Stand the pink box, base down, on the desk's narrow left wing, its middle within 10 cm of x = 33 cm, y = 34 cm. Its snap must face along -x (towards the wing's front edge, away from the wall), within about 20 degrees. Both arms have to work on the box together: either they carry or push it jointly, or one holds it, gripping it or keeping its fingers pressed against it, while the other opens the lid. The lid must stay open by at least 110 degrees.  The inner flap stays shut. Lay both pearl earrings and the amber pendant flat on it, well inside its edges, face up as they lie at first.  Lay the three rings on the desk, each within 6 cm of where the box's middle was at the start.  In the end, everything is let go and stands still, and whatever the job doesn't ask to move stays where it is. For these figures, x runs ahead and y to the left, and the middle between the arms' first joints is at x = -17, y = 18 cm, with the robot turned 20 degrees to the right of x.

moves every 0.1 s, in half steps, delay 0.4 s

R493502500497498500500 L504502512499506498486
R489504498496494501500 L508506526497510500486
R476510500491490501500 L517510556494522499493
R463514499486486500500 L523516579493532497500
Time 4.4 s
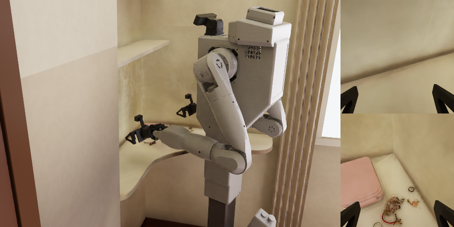C519 R517678768423536552556500583089e645667674 L447678668424535554557499582089e581667582

R455516502484484501500 L526518589490538497500
R452512504485484503500 L522516587490538500500
R453514506484484501500 L520518588490540500500
R455514505484484501500 L521518590489540498500
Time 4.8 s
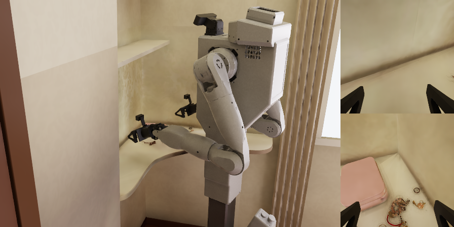C519 R515679768421537549554504584089e644668676 L449679673428536559563499578075e579668581

R456512507484484501500 L517518588490538500500
R456514507484484501500 L519514589490538500500
R456516507484484501500 L519516589490538500500
R455516505484484501500 L517516588490538500500
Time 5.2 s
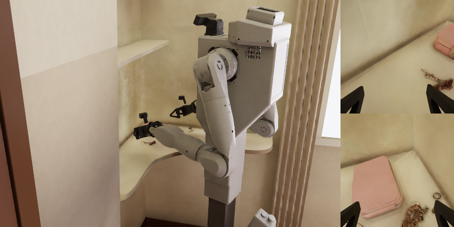C519 R505683768416541535544515588089e637672684 L456683691447542574582501558075e564671578

R455514505484484501500 L515516587490536500500
R455514505484484501500e470504562 L515516587490536500500
R453514503484482501500e471502564 L514514586490536500500
R453516503484482501500 L512514584490538500500
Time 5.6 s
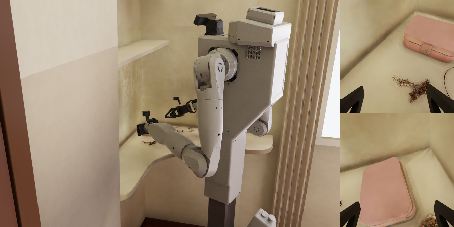C519 R494687769412543519533528590089e629674694 L463688712474549583596501529075e543673581

R461514508486486500500 L506522581493530500500
R463512504487486502500 L502528584494524502500
R474508498491490501500 L499522562496516501500
R487506502494494499500e497496534 L504510544500512500500
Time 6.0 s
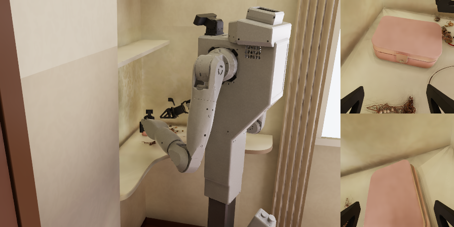C519 R486689769410543505523539589089e623675703 L469692727495554584600500506075e527673588

R496502498e507496524 L500500522
R504502499 L500502507
R506506501
R506504501 L503504500
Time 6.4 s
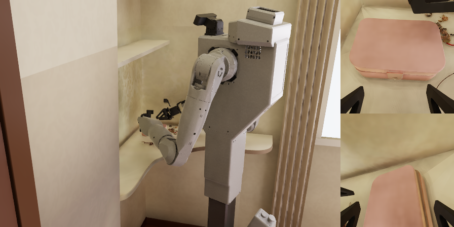C519 R478692770409541493515547587089e616675711 L470698742510558581599500488075e514671600

R504502499
hold
hold
hold
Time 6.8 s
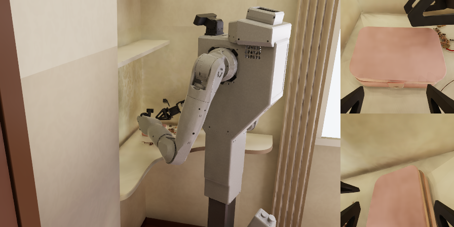C519 R477692769410542491513548587089e617675713 L470698744511557581599500486075e513671603

R499508498 L501510502
R496518498 L501522502
R494536495500496500500 L501540504
R494548495e504496519 L499550506497500500500
R496548491 L501548509
R497538495 L502540510
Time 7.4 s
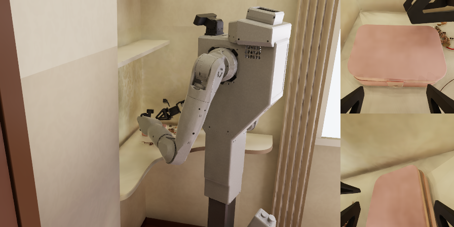C519 R477692769410542491514548587089e617675713 L470698744511558581599500486075e513671603

R496524491 L500522517
R495514486 L500512522
R494506477498496501500 L502494523503502500500
R494504470496494501500 L504484524506502501500
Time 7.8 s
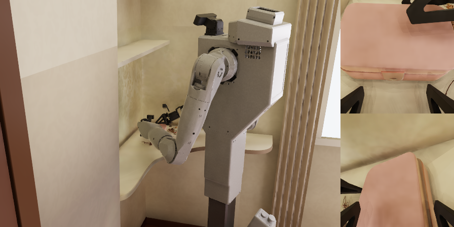C519 R477702768410542489512548587089e617675715 L470709744512559580599499486075e514672604

R492504467494494502500 L505478521507502500500
R491502462494494502500 L510478522507502500500
R489500456492492503500 L510476525507500500500
R489502449491490504500 L511474526507500500500
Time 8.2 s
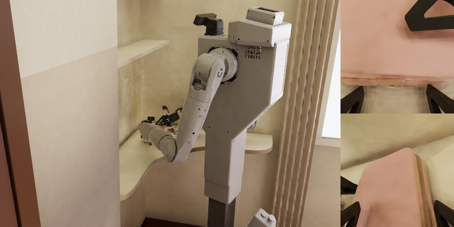C519 R477704767410542489512548587090e617675715 L471712747512559580599499485075e515672607

R490502451490490502500 L510476525507502500500
R490500451490490502500 L508476521507502500500
R490502451490490502500 L508476521507500500500
R490502451490490502500 L508476521507500500500
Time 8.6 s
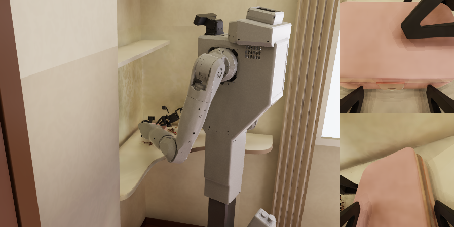C519 R476704767410542490512547587090e617675715 L472712748513559580599500484075e515672608

R490500451490490502500 L508476521507500500500
R492500450490490502500 L508476521507500500500
R492500450490490502500 L508478521507502500500
R492502450490490502500 L508476521507502500500
R488500445490490502500 L508470526510502500500
R488496440488488504500 L509466530510502500500
R489494442488488504500 L511462529510502500500
R489488442488488504500 L509458528510502500500
R489480442488488504500 L511448526510502500500
R488470440489488505500 L510440525510502500500
R491456431489486505500 L511426512510498500500
R494448419489482505500 L513420498510496500500
R495450406486478505500e521498505 L513424484511492502500
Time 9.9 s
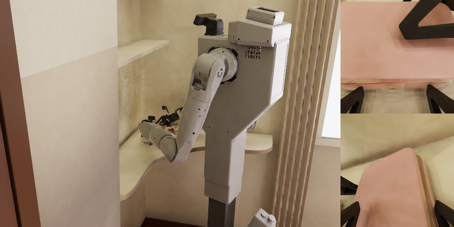C519 R476704767410543490513547587090e617675715 L472711748513559579599499484075e515672608

R495458399486476505500e521496510 L513434474510492500500
R491474379488464504500 L510452452510478500500
R485486364490454502500 L503462434508468501500
R482494352487448502500 L503474420514460502500
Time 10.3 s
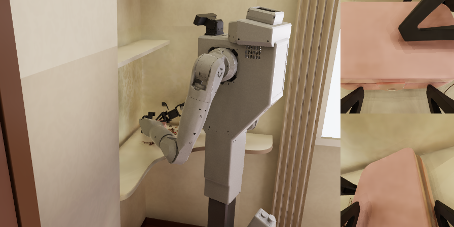C519 R476696765410542489511547588090e618674715 L472703745511559580599499487075e517672605

R481492347484446501500 L500480412517456503500e624506430
R482492342484446501500e481488553 L498480406519454503500e635500435
R484490341484446501500e473486553 L496476407521452505500e640494441
R496486376482460503500 L499472435519464506500e609494460
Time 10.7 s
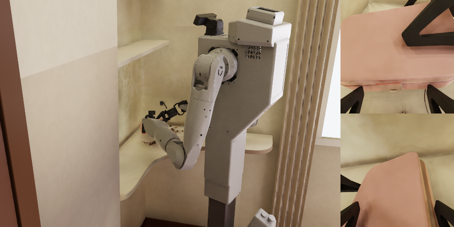C519 R474693753413543475497546589091e620673721 L473698733499559581600499502076e526674594

R499484374481460501500 L499468435520464508500e612488465
R504492394483470500500 L499470460516474506500e578490479
R501496387486464500500 L494476450516470506500e581486483
R499494374486456500500e459490529 L486470439519464509500
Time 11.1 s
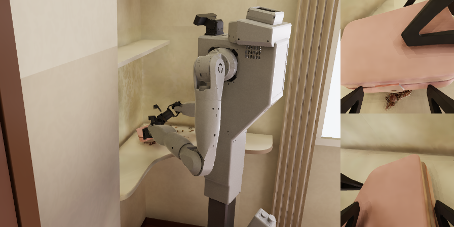C519 R469693737422545455476545586091e616670732 L472700717480555581597500524076e544674584

R495496357489448498500e442486536 L487472422517458510500
R498494357488448496500 L488474420518458512500
R497492363486450498500 L485472425518458512500
R497494363489450498500 L481472423516458513500
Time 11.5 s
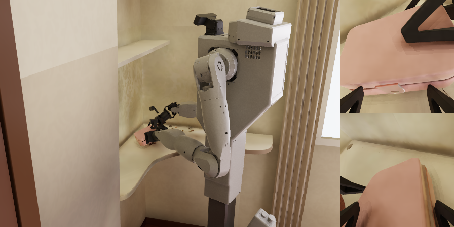C519 R466693724431543442462547580091e611669735 L473699705463549579591500542076e561671578

R499494362489450498500 L478472423515458514500
R499492366489450495500 L478470423513458515500
R500494368489452495500 L476470424513458515500
R502494370489452495500 L475470422514458517500
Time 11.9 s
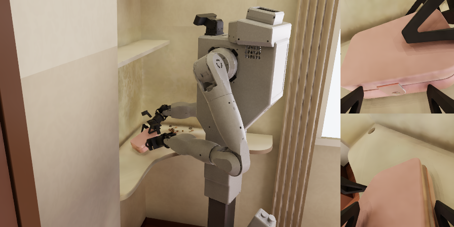C519 R462694705449543425442547567091e597666741 L473700688441542569576501565076e581665575

R501494372490452497500 L475470422513458518500e533482502
R505502384492454496500 L474478431509462516500e513490494
R507510395494458495500 L474482438509466516500
R512524416495470493500 L473494451506480515500
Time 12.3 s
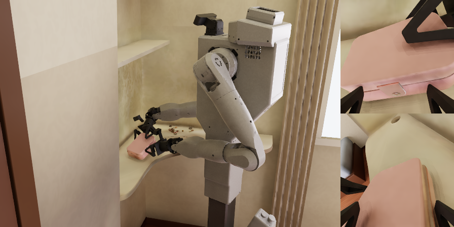C519 R457694685471543415427547549091e580663741 L471700672422535552556500583076e596659576

R518534429494480492500 L474504460505488511500e478504476
R525538441493486493500 L478512472503494508500e467508467
R529540451494488492500 L480518478501496504500
R531538464495490493500 L481516487
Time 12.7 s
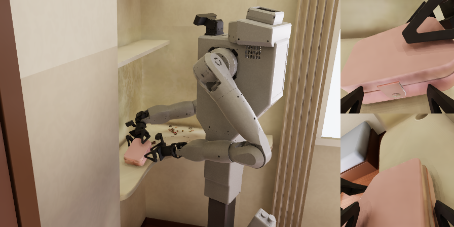C519 R452695668492543410417547530091e564659735 L470701659410527534535500594076e601656576

R534534472495490493500 L480508492502494503500e478510493
R521522485497494495500 L484502494e476508487
R510510493499494496500 L485500493501498502500
R496502498499496498500 L487500492
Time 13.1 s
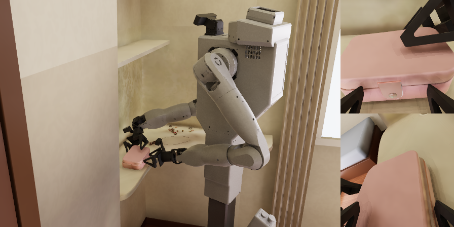C519 R451702662496543410416548527091e559658730 L469707654408525531532501595076e598656572

R483498504500498500500 L491504491499498498500
R475490517 L494506492
R471482528502502503500 L498506494499498498500
R478482520 L499502496
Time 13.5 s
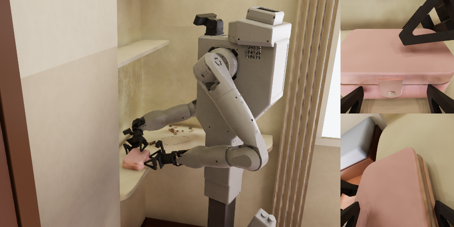C519 R451704661496542409416548526091e558658729 L469709654408525530531500595076e597657571

R490490510 Le493500493
Le493500493
hold
hold
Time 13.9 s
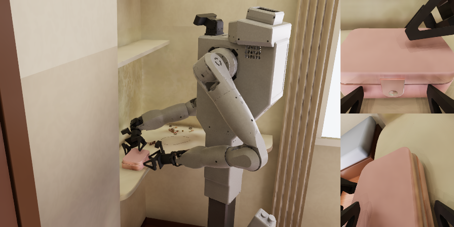C519 R448703664497542409416549525090e555656729 L468710653408525530531501595076e596657571

hold
hold
R503492505 L497500500502498499460
R504482512 L494502499503498500460
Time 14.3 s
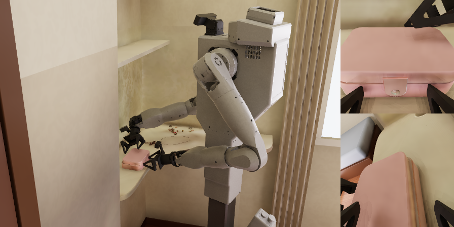C519 R447701665496542410416547526090e554655729 L468710652408526529530501595076e595657570

R510464525497506500500 L496500501503500500470
R517456542497512500500 L498498501500500500490
R527448559494524499500 L500496500
R536452565490532497500 L500496500
R545456561488534496500
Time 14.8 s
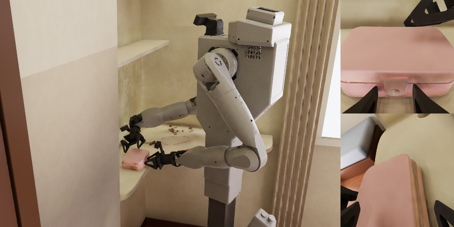C519 R447699664497542409415547525090e556656731 L468710653408526529530500595036e595657570

R549466553489534495500 Le493500490
R540474536490524497500 Le492500489
R528482519493514497500
R512494506497506500500
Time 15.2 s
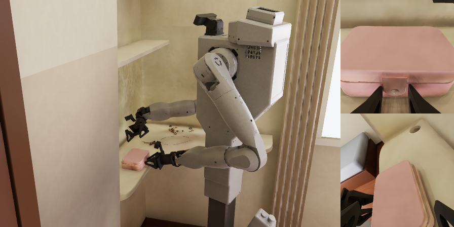C519 R451687676480537409421549538090e569660737 L468710652408526529530500595031e595657570

R504492499
R498496501
R498496501
R498496501
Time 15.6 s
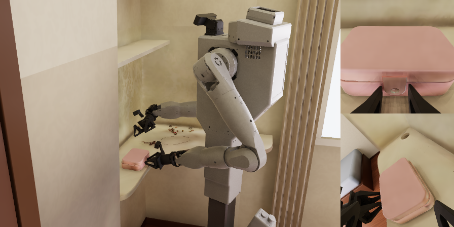C519 R457683683466534412429553547090e584665738 L468710652408526529530500595031e594657569

R500496503
R498496501
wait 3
R501492512500506500500 L500500500500502500469
R502486523498512501500 L500500500500502500469
R505474538495522503500 L500500500500502500475
R510480546495528503500 L500500500500500500475
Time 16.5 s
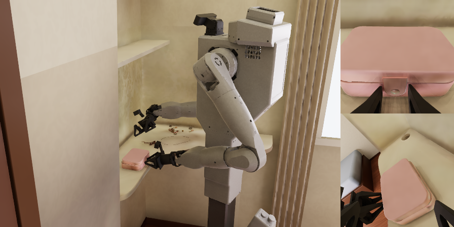C519 R458683683466533412429553547090e584665738 L468710652408526529530500595031e594657569

R518484551494530502500 L503500500500500493475
R518482546492528503500e561514486 L504500499497500485490
R515476546493528505500e557512487 L507498500493502476490
R513476550495528503500 L507496500491502470490
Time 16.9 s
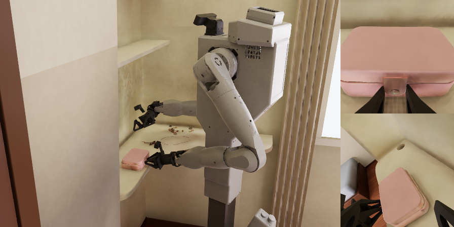C519 R456676689455530416433551553090e588667737 L468710652408526529530500595025e594657569

R512472552493530505500 L509492499490500468490
R513474547493530505500 L508490497490500468490
R514476541493528505500 L503484500493500476490e494504502
R510472539492528506500e538510471 L498476501497500485490e491504501
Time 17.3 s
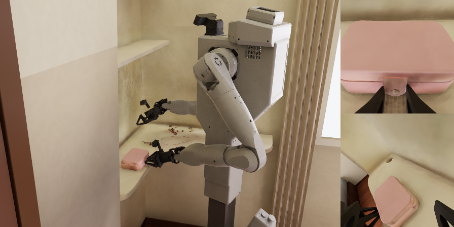C519 R457671700438524426444552564090e599670733 L468710652412538528530500595025e594657569

R509470540492528506500e533508474 L492472503500500500490
R511474544493526505500 L491472504504500512490
R508482536497520502500 L490478502505500518490
R506492515496512501500 L491484501508500521490
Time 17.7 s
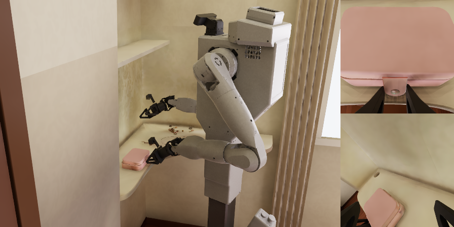C519 R459666712424521439456552573090e606672728 L470709652422557525531500595025e594657569

R502496499 L496494501505502514490
R501500494e506500501 L504506499
Re506498505 L503504498
L502504499
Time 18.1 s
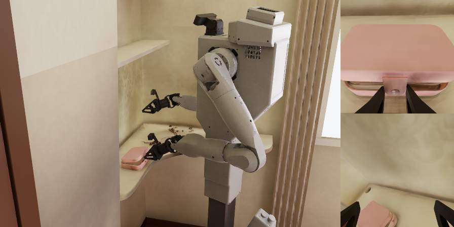C519 R460659722413515454468554578090e611673723 L467702653417550526529499596025e594657569

R502504499 L502504499
R500504497
hold
hold
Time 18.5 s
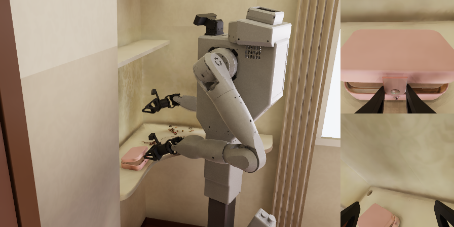C519 R460658722412514455469556577090e612673722 L467702653416546527530499595025e593657568

hold
hold
R505492507502504503500 L500500500501500502509
R509486513503508505500 L498498501502500506500
R517474520506512505500 L498496501506500523500
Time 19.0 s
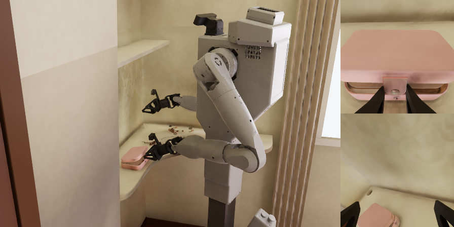C519 R460659722412514455469556577090e612673722 L467702653416546527530499595025e593657568

R522472531507518507500 L498494501511500536500
R524464534507518510500 L499494498516500550500
R523468530506518508500e529500492 L497494500519500555500
R522470528507518507500 L496494501520498559500
R523468530509516509500 L492492503520498559500
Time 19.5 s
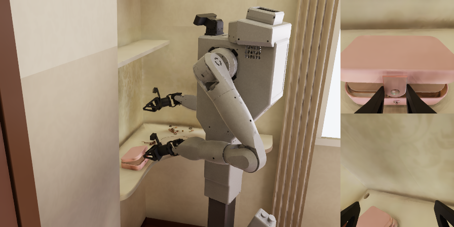C519 R462655724409512461472552581090e614674721 L466701653411535529530499595026e593657567

R524466534509516509500 L485480506514498541500
R523468533509518509500 L481472508508498521500
R523466530509518509500 L477456509499498491500
R523466530506518508500 L474452508492500467500
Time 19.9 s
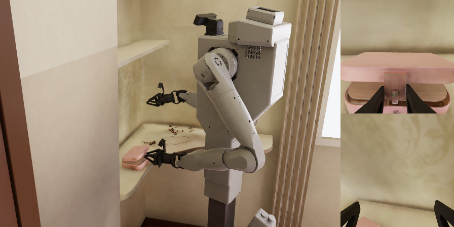C519 R466648730404508473480546586090e619674719 L468700652405495531531500595026e592657567

R525466532506518508500 L468440510487500453500
R523466533507518510500 L466442507483500451500
R522466528507516510500 L456444511483500444500
R522466531507518507500 L452450512484498445500
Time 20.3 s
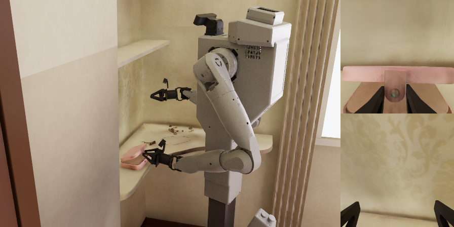C519 R470641737401504486488540591090e623674717 L464696654405490530530500595026e589660570

R514480520503512505500 L459456511489498459500e463530531
R514478517505510507500 L451458514488498462500e448542551
R509488513502506503500 L465470512493500476500
R514480520503510505500e502502482 L454468515493498473500
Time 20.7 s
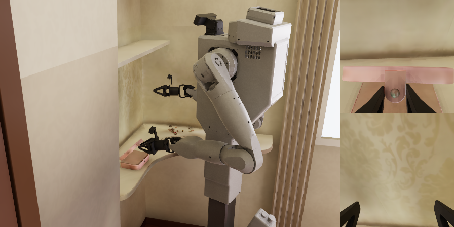C519 R474635743400498497496535594090e626674714 L460689656407521530531500595026e590658568

R519470528506516508500e500504478 L445476519493498476500
R523464533507520510500 L427476522496498483500e418542567
R523466530506518508500 L418480526
R522466531507518507500 L426492523
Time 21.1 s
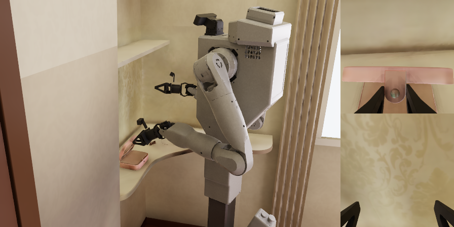C519 R477630747400495505503531595090e627674712 L452683658418550527532500595026e580666576

R523464533509518509500 L436502520
R522464531507518510500 L441506517e431512509
R523466533507518510500 L447516515e432508501
R523466530507516510500 L448520512
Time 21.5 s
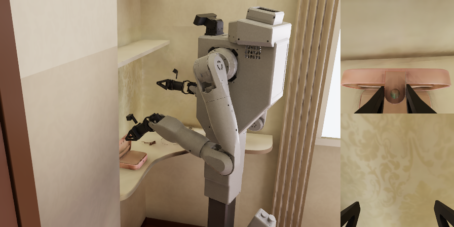C519 R481624754402488517513527595090e627674709 L440679662423558526531499595026e568672586

R522466531507516507500 L457520508
R522468531507518507500 L467518508
R516474523505512507500 L479514505e466500490
R510484515503508505500 L485512503e469498483
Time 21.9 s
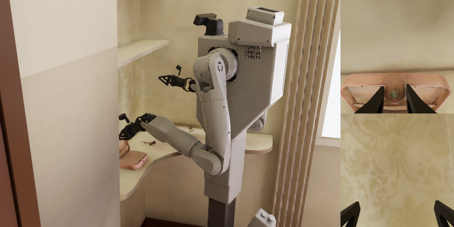C519 R485616760406480528523523595090e627674707 L429681666423557527531498595026e557674589

R506492508 L492506499
R503496505 L495504496
L499504498
L499504498
